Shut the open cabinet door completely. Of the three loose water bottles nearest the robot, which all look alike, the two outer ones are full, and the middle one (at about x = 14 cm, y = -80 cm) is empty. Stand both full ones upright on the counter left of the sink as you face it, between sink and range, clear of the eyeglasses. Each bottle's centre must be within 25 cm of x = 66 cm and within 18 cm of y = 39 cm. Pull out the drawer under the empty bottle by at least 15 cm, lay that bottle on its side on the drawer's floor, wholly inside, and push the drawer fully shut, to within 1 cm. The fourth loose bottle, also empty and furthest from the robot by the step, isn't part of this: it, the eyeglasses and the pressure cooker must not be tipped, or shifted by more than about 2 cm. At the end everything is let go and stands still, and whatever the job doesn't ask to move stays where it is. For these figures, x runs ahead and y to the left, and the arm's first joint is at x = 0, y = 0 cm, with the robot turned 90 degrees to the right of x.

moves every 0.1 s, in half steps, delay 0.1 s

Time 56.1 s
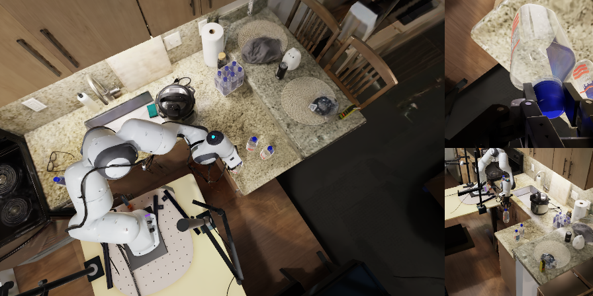C573 R518788322532594494516501599029e408660298

R364404532501484504490
R349400541503482505490
R373430526504488509490
R370436524505488513490
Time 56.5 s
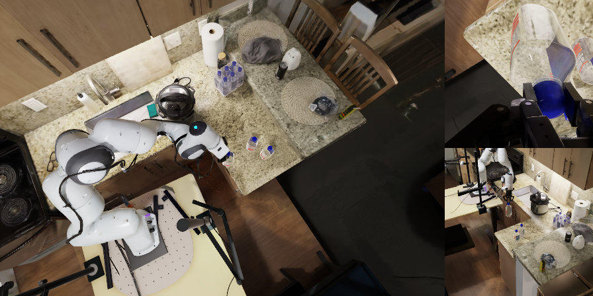C573 R504775331536593497505502600029e394652291

R371438520503486514490
R362426526500484512490
R360428533502484512490
R362440534501484514490
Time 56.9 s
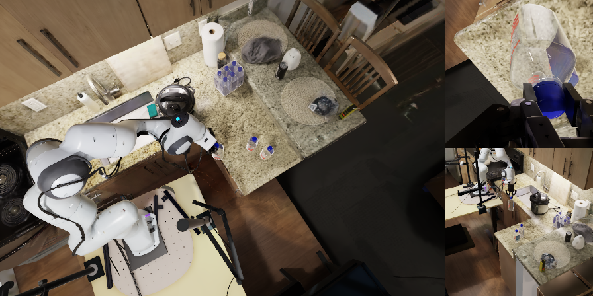C573 R489763338537593501496501600029e384645281

R400470512501492514490
R439494492498498511490
R472508475496504509490
R487512468496506509490
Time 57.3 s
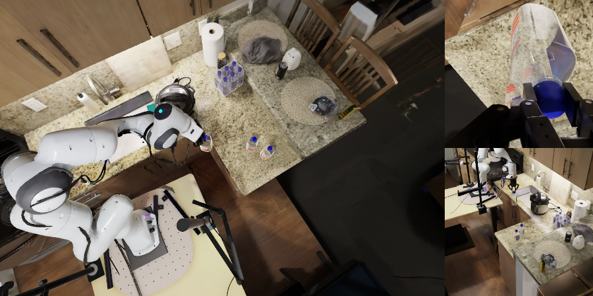C573 R476756345534594506488498599029e377641272

R490510471496506509490
R489508476495504507490
R489508484497504507490
R488506492
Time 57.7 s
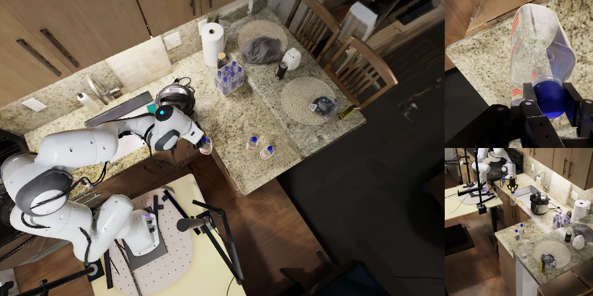C573 R476757341532595503490500599029e377641271

R491504498
R496500501
hold
R502496502
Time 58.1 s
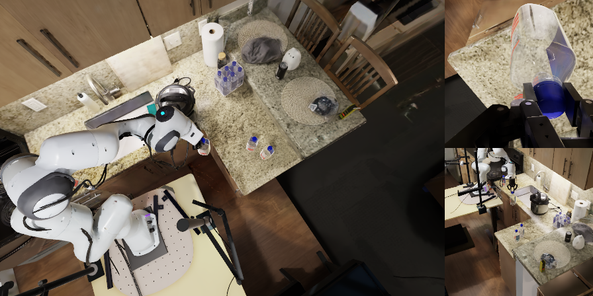C573 R474758341530595503491500600029e379640269

R504496499
R504496499
R504496499
R504498499
R504498499
R504498499
R504498499
R496498509500496498490e493502504
R473504530499488496490e487504507
R438510566499474494490e478508511
R392520604498456490490e464514515
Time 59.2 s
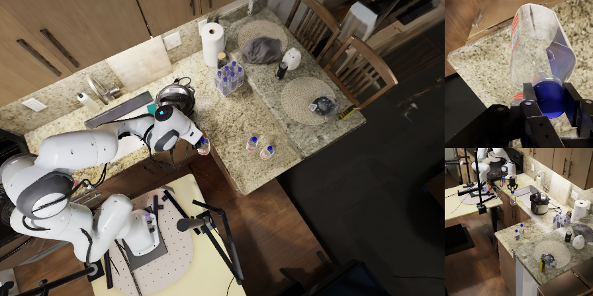C573 R473758342531595503489500599029e378640269

R344532636498440488490e449518519
R298544651497424484490e435524521
R251558653497414484490e422530520
R317544605499434486490e440524514
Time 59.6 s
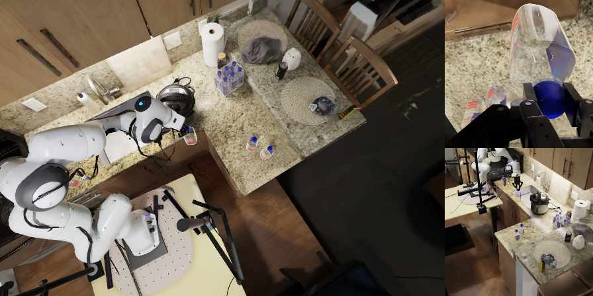C573 R448763361532594510461503592029e372642271

R290552592500428488490e435526511
R252564577500418490490e432530506
R306550558503436493490e452522504
R248564543501426496490e440526498
